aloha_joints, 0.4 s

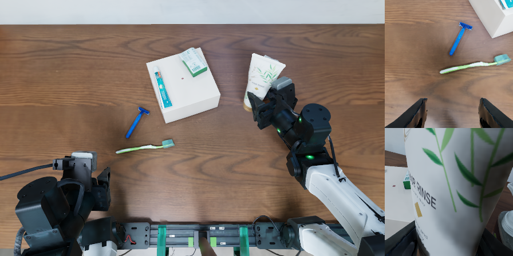R joints 7 74 27 32 -22 -4, 374 -149 186, 85 46 -25, 47 -88 -2, 40. L joints 11 22 45 -67 10 10, 153 251 210, 72 -2 -70, -4 -100 0, 45. Camera 65 33 788, 32 0 -95, 0 -100 0
[0.188, 0.381, 0.777, -1.174, 0.183, 0.174, 0.48, 0.116, 1.286, 0.465, 0.563, -0.376, -0.076, 0.43]

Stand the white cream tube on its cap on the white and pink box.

[0.188, 0.381, 0.777, -1.174, 0.183, 0.174, 0.50, 0.362, 1.327, 0.597, 0.559, 0.020, 0.003, 0.38]
